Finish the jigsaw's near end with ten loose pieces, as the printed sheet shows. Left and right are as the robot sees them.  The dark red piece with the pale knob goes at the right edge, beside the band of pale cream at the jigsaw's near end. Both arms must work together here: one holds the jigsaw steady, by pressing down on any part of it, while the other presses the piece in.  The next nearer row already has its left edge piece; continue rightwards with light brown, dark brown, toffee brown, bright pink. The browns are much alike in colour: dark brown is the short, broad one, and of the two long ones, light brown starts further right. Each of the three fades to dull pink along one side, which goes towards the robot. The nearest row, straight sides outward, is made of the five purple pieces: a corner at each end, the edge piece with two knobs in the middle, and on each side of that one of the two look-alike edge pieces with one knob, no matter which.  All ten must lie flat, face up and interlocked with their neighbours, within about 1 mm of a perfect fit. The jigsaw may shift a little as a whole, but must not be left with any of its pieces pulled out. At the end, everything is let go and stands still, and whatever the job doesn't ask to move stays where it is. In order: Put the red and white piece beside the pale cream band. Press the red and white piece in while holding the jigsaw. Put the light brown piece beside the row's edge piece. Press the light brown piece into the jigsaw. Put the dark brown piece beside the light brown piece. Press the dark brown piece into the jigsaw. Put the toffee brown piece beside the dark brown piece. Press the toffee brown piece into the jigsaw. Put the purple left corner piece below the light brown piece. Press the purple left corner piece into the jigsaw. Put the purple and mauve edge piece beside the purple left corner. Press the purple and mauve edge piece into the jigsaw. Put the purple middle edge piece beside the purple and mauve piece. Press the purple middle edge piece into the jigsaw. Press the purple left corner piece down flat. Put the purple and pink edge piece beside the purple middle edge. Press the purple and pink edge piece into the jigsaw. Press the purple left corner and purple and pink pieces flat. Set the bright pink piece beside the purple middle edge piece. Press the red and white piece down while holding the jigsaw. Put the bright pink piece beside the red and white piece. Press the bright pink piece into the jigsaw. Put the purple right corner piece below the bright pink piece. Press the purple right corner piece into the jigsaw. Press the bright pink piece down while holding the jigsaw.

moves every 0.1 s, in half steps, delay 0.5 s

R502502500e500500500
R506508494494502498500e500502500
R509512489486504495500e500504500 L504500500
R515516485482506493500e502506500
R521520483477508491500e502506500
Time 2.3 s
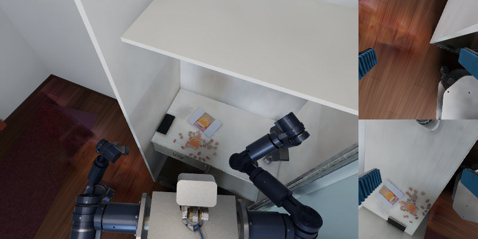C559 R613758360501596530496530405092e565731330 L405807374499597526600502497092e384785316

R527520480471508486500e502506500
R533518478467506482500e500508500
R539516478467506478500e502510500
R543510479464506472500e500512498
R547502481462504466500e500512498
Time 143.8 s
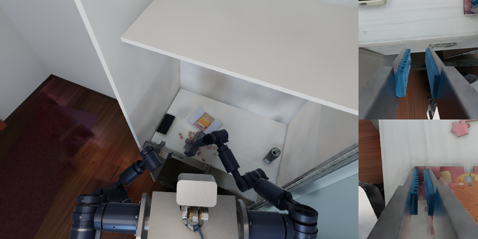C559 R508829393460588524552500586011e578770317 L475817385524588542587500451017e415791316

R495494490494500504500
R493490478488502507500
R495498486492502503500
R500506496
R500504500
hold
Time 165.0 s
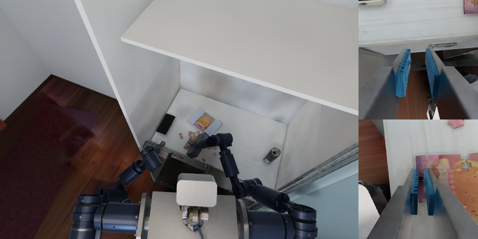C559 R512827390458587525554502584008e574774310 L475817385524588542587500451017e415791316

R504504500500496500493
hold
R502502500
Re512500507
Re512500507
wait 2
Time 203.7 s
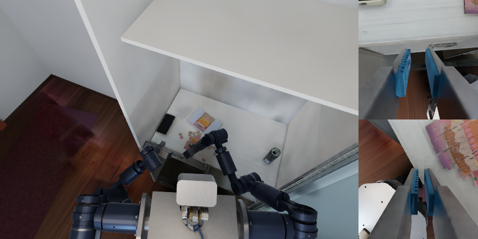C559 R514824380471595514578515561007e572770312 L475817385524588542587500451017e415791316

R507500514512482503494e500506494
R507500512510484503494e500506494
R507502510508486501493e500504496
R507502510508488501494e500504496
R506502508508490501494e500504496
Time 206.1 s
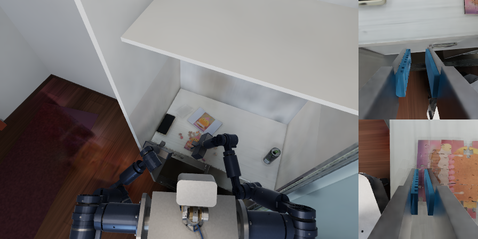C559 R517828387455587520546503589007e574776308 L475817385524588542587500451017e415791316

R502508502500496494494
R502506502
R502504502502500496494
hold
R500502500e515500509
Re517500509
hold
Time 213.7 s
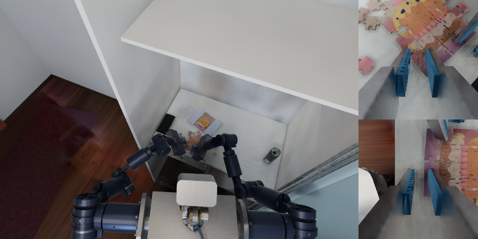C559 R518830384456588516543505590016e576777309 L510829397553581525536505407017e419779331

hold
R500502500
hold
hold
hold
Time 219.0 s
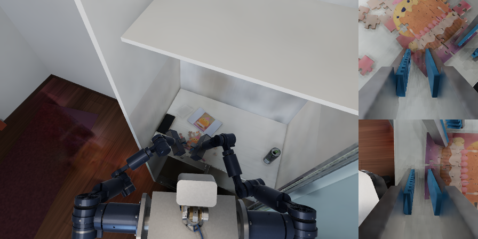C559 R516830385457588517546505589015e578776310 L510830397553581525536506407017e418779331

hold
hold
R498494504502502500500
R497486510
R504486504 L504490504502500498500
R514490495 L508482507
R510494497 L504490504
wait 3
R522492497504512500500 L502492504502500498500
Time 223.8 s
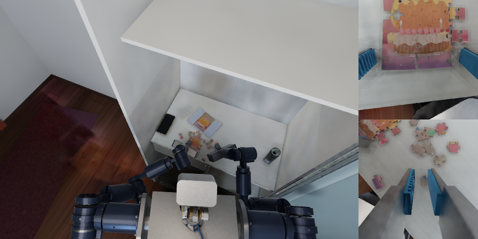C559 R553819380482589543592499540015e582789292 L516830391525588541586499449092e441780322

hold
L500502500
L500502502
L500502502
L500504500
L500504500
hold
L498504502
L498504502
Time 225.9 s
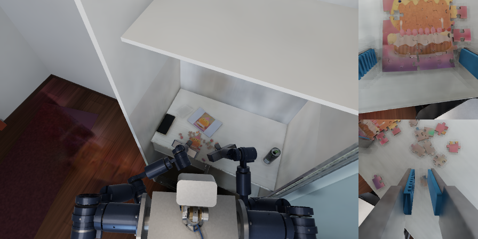C559 R553819380482589543592499540015e582789292 L516831392525587542585501447092e440780322

L500502500
L500504500
hold
L500502502
hold
hold
hold
hold
L500498500
L498496498
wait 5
L502502500500500500484
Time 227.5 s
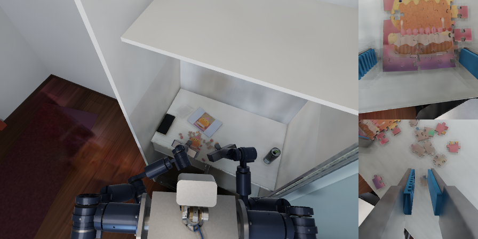C559 R553819380482589543592499540015e582789292 L516831392525587542585501448092e440780322

L504502498500500500485
L504500498500500500495
hold
hold
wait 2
L500502500500500500490
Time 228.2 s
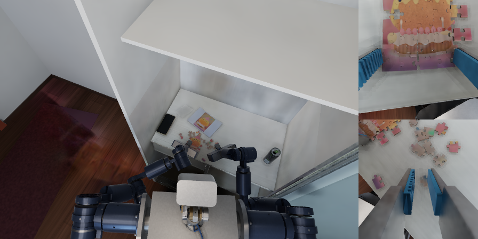C559 R553819380482589543592499540015e582789292 L516831391525587542585501447078e440780322

L500502500500500500490
L500500500500500500494
L500500500500500500494
L500500500500500500494
L500500500500500500504
hold
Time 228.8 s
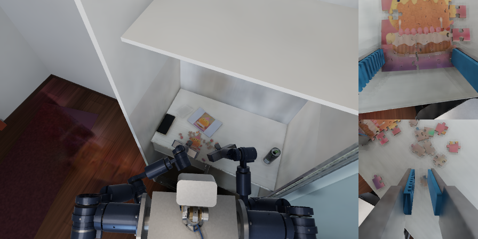C559 R553819380482589543592499540015e582789292 L516831391525587542585501447075e441780322

hold
hold
hold
hold
hold
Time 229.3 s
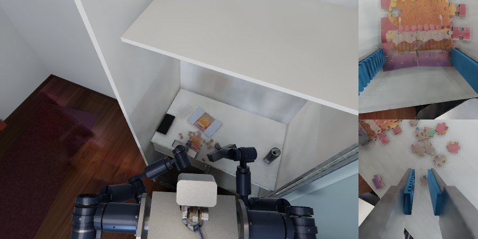C559 R553819380482589543592499540015e582789292 L516831391525587542585501447073e441780322

L500500500500500500514
L500500500500500500510
hold
hold
hold
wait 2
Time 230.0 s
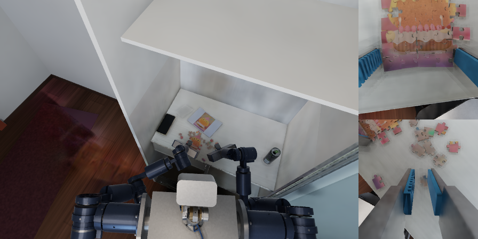C559 R553819380482589543592499540015e582789292 L516831391525587542585501447082e441780322

hold
hold
hold
L498500496
L496498492500496500500
L493500488500492500500
L493500488500492500500
L496500494
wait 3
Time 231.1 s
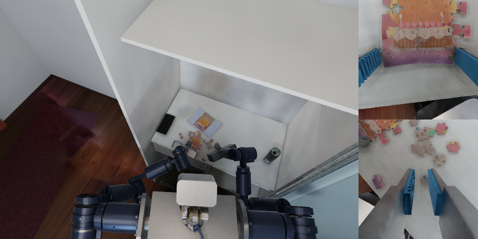C559 R553819380482589543592499540015e582789292 L515831390524587542586501450082e441781321

L502500500500500500475
L504500498500500500475
L502500500500498500492
L502500502
L502498504
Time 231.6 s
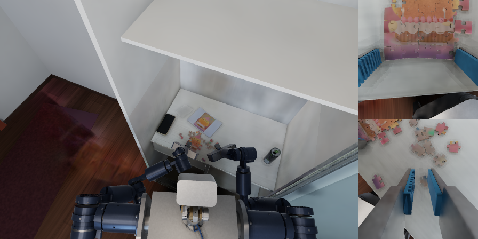C559 R553819380482589543592499540015e582789292 L514831389523587543588501452082e441781320

L502498504
L502500504
L502500504
hold
hold
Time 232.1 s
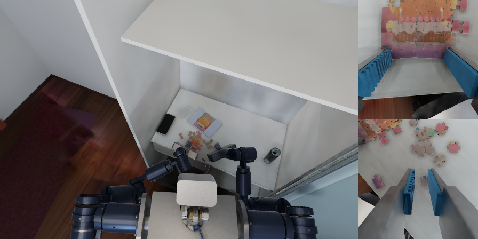C559 R553819380482589543592499540015e582789292 L515831389523587543588501452059e441781319

hold
hold
hold
L500500502
L502500504
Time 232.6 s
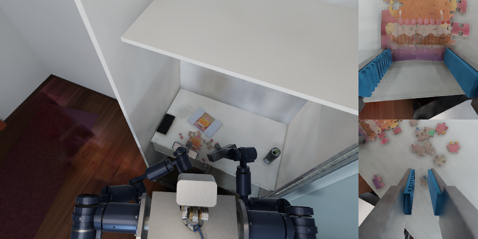C559 R553819380482589543592499540015e582789292 L516831390523587543588501452059e442781320

L502500504
hold
L500498502
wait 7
L500500502
hold
hold
L500502502
hold
hold
hold
hold
L504494502
L504488502502502498500
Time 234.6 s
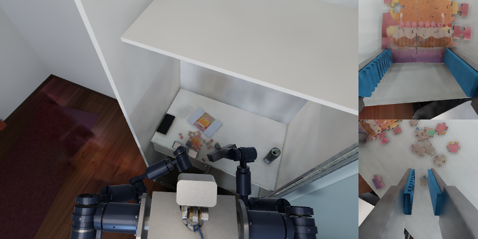C559 R553819380482589543592499540015e582789292 L516831391523587543588501452058e442780321

L498484506
L491486511
L494494506
hold
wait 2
L489490521500492500463
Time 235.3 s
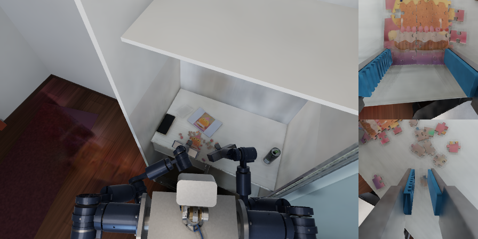C559 R553819380482589543592499540015e582789292 L516828391524587543587500452058e442780321

L477482542498486500463
L464486566498478500481
L453494587500470502495
L459500575502470502500
L468500558504472500500e498462536
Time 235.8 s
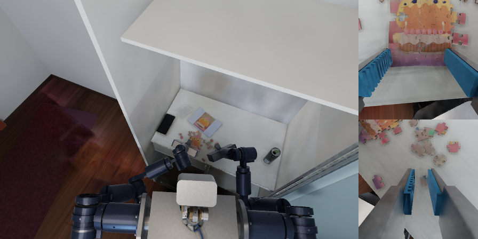C559 R553819380482589543592499540015e582789292 L515828393523587543588500453049e442779322

L482506537504480500500e492472531
L489512523502488502500
L495510510500496500500
L498506504
L500504502
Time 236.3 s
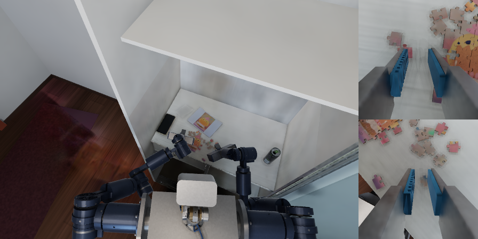C559 R553819380482589543592499540015e582789292 L505826410512587547597500475022e443771329

hold
hold
hold
hold
L500504500498504500500
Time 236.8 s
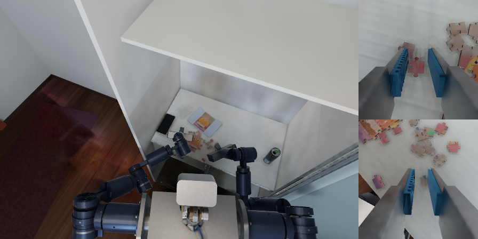C559 R553819380482589543592499540015e582789292 L502828415508587549598501483022e443768333

L500508502496508500500
L498506502498506500500
L500504502498504500500
L500506500e491494511
Le489494511
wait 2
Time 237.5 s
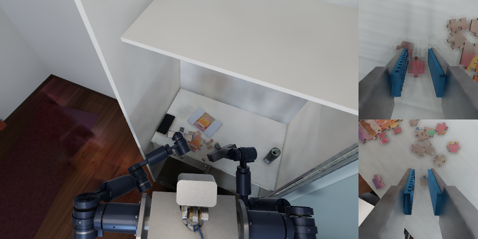C559 R553819380482589543592499540015e582789292 L502829415510587548598501479022e442767333

hold
hold
L500500502500502500500
hold
hold
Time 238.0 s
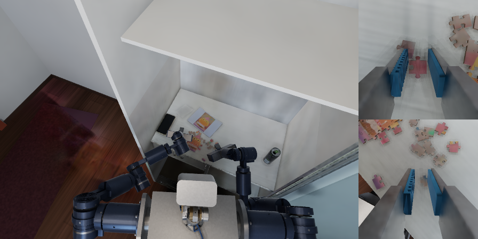C559 R553819380482589543592499540015e582789292 L502830415510588546597501478022e441766335

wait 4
L500502500
L500502502
L500502502
hold
L500502500
L498504502
L498506502
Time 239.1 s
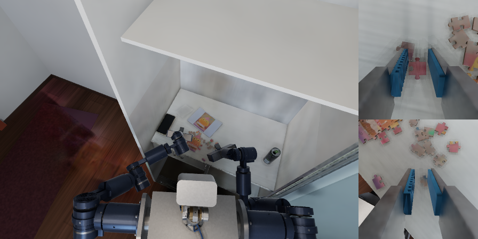C559 R553819380482589543592499540015e582789292 L502830415511588547597500477022e441766335

L500500500
L500500500
hold
hold
hold
hold
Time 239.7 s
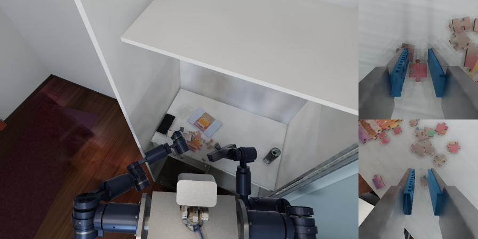C559 R553819380482589543592499540015e582789292 L502831416511588547597500477022e441766335

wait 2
L500500500500500500479
L500500500500500500479
L500500500500500500489
L500500500500500500489
L500500500500500500489
hold
L502492504
L504486508502500498490
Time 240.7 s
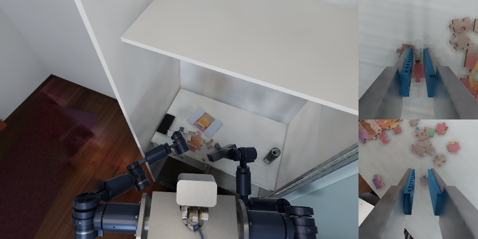C559 R553819380482589543592499540015e582789292 L502831416511588547597500477012e441766335

L511476489502504498490
L520470469500510500490
L532480442500516500490
L543490421500520500490
L547496415500522500490
L547500415498522500490
L536508430498522502490
L527510444502522502490e510530461
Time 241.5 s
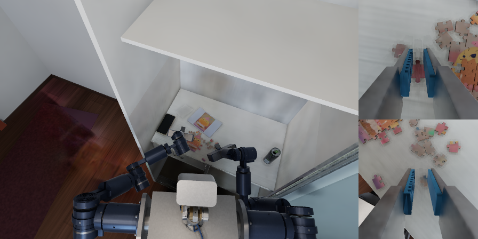C559 R553819380482589543592499540015e582789292 L506825412514587547596500472012e440767334

L520516461502514502490e511530459
L512522473500506500490
L505516488
L502510498498498500490
Le511504487
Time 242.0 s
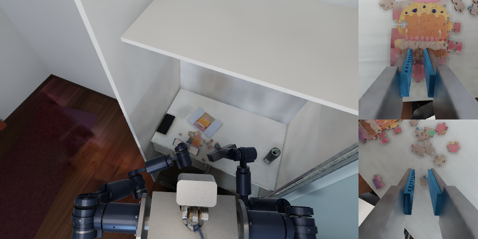C559 R553819380482589543592499540015e582789292 L517825391522588543588501452012e440775328

Le509504487
hold
hold
hold
L500502498
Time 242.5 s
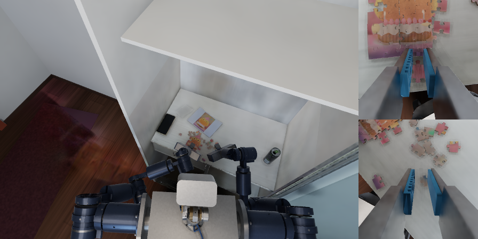C559 R553819380482589543592499540015e582789292 L519829387524588542586501448012e442779322

L500506498
L500508498
L500506498
L500504498
Le507504488
Le507504488
hold
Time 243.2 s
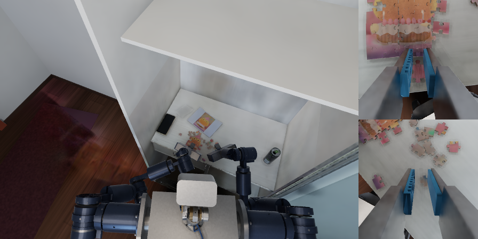C559 R553819380482589543592499540015e582789292 L520829386524588542586501449012e443779321

hold
hold
L500500500500500500514
L500500500500500500510
hold
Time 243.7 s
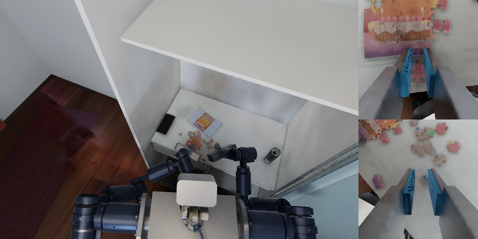C559 R553819380482589543592499540015e582789292 L520830386524588542586501449012e444780319

hold
hold
hold
hold
hold
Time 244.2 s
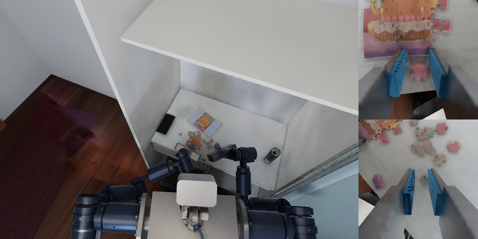C559 R553819380482589543592499540015e582789292 L520830386524588542586501449023e443780320

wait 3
L502494504
L506486506502502498500
R479508515500488502500 L499478520500516498500
R456514529500476502500 L488474535500528498500
R433516544500462500500 L480482557500544500500
R415522555500450500500 L473494572498558502500
R425518549498458502500 L472498562500548502500
R438516536498470504500 L477496550506536502500
R457516525496482504500 L484500533508524503500
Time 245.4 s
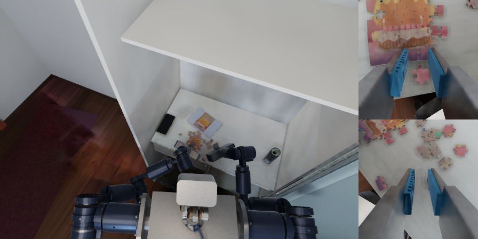C559 R550821381479589541589500547015e582788294 L519827389528588539581501441023e442778323

R473518516494490504500 L489508519510512503500
R487512509498494502500 L495510508506506502500
R498508502500496500500 L498508502
hold
hold
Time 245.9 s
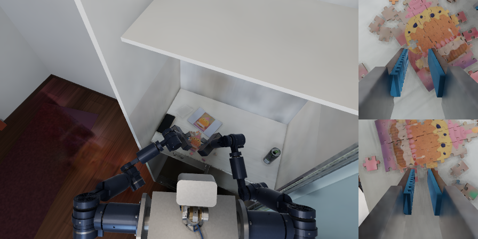C559 R532826392465589529567502574015e582780308 L514825404540588527549504413023e432770336

hold
hold
L502506502498502500500
L504510504496504500500
L504506504
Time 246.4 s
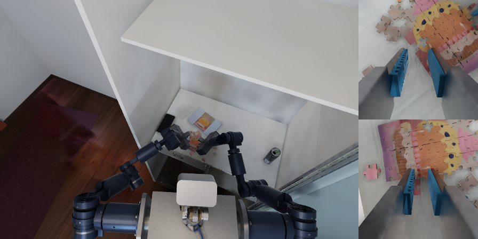C559 R529828394462589526563504578015e581778311 L512827405540587528546507411023e430769337

L504502502
L502502502498502500500
L502502502
hold
hold
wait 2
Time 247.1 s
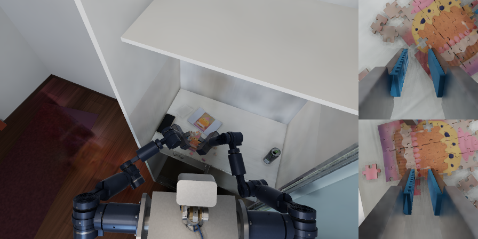C559 R529828394462589526563504578015e581778311 L513829406541588525544506410023e432768338

hold
L500502500
L498504498
hold
L500502500
L500504500
hold
L500502498
L500504498
L498506500
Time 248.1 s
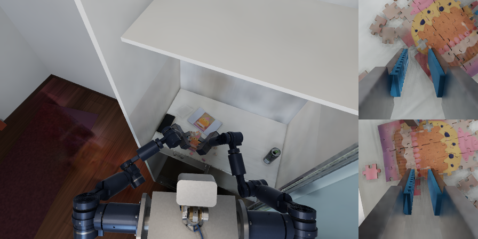C559 R529828394462589526563504578015e581778311 L514829406541588525543505410023e432767338

hold
hold
hold
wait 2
L500502498
hold
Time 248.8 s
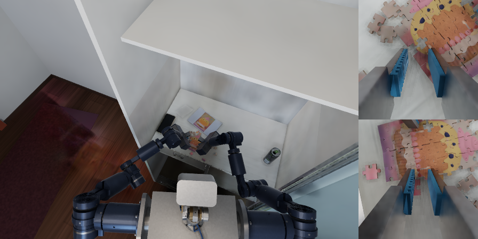C559 R529828394462589526563504578015e581778311 L514830406541588525543505410022e432767338

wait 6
L500502500
hold
hold
hold
hold
R502502504498498502500
R504504508498498504500
R504502506
R502502504500498502500
R502502504
hold
hold
hold
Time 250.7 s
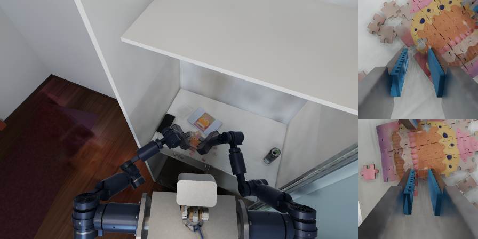C559 R529829395460588525562506578015e582777312 L514830406542587525543505410022e432768338

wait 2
R500502500
R502504500
R502504500
R500504498
R500504498
R500504498
R500504500
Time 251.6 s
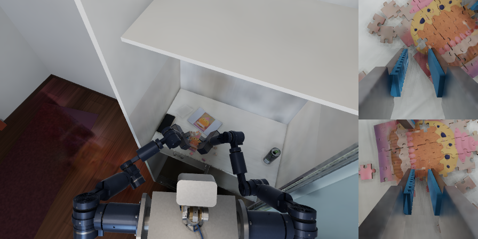C559 R530829395459588525561506579015e582777312 L514830406542587525543505410022e432768338

L500500500
hold
hold
hold
L500498500
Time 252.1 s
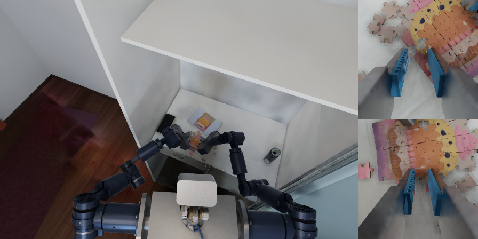C559 R530830395459588525561506579015e583777312 L514830406542587525543505410022e432768338

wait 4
R502500500500494500500
R502500500500490500500
R502500500500490500500
R502500502500490500500
R504500502500490500500
R504500502500490500500 L500502500
hold
hold
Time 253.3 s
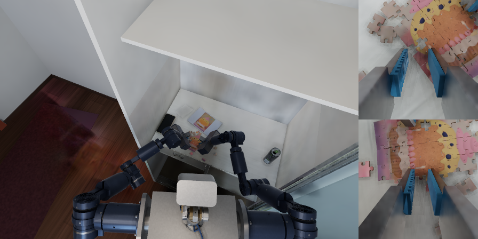C559 R530830396458588523557506582015e584777313 L514830406541588525543505410022e432768338

hold
hold
L498500500
hold
hold
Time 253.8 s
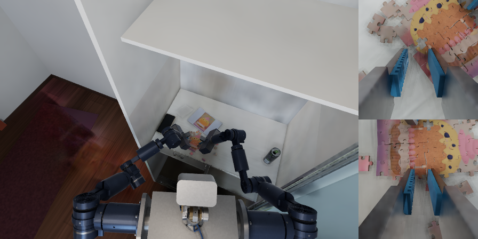C559 R531830396456587520551506586015e585775315 L514830406541588525543505410022e432768338

hold
R498492504
R499486510502500502500
R494482494508504497500
R489476479510508493500
R486484467504510496500
R481492461496512500500
R486504473492508503500
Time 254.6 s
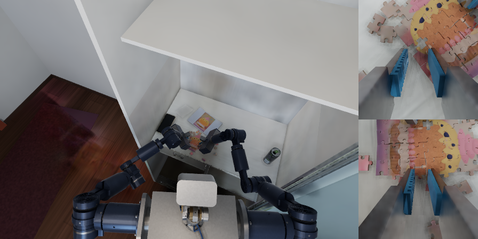C559 R531830396456588520551506586015e585776315 L514830406542588525543505410022e432768338

R491510489492504504500
R498508494
R500506498
R500504500
hold
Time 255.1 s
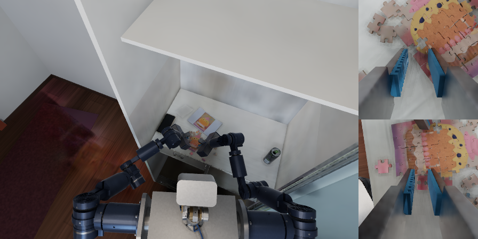C559 R528826390460588526559503581015e582780309 L514830406542588525543505410022e432768338

hold
hold
R498502500
R496506500
R498506500
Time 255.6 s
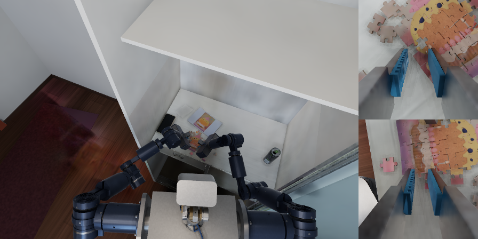C559 R528828389459588523559506580015e582780308 L514830406542588525543505410022e432768338

R498506500
R498504502
R498502500
hold
hold
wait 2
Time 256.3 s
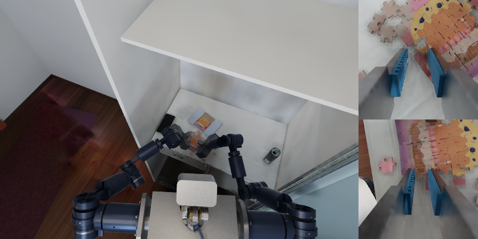C559 R527829389459588523560506580015e582780308 L514830406542588525543505410022e432768338

R500502500
R500504500
R500504500
R502504500
R502504498
R500504498
hold
R500502500
hold
